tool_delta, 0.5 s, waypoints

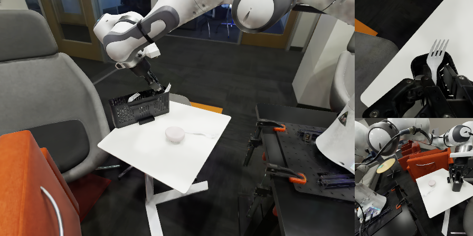R -60 420 761, 57 81 16, 26 0 -97, 25. Camera 536, 2 60 80, 100 -3 0

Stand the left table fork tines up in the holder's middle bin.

R510508463500499500500
